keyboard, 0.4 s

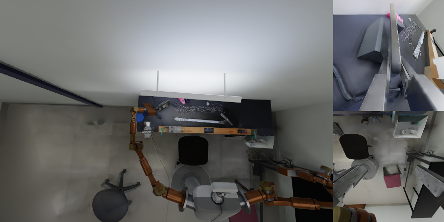R 911 1117 -278, 1 100 1, 100 -1 -6, 84. L -69 1444 245, 82 55 16, 49 -53 -69, 11. Camera 1507, 2 99 15, 100 -2 0

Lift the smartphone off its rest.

R> a37 f16 w38 i1 e1 j5 x1 L> a1 r10 w2 x11
